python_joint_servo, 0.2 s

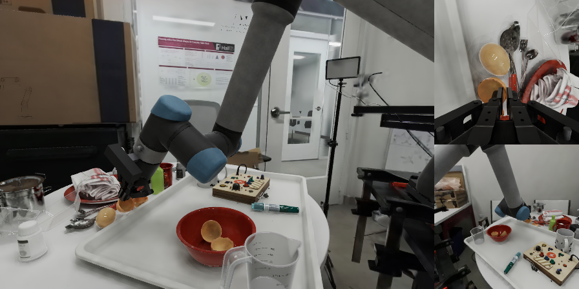R joints -182 -37 107 -197 -91 -88, 710 101 73, 61 -5 -79, 79 -7 61, 5. Camera 275 488 307, 39 -90 -18, -92 -40 1
arm.servo_j([-3.179, -0.654, 1.863, -3.431, -1.596, -1.535])
arm.gripper.move(0.005)

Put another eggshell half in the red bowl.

arm.servo_j([-3.183, -0.707, 1.877, -3.396, -1.594, -1.537])
arm.gripper.move(0.000)
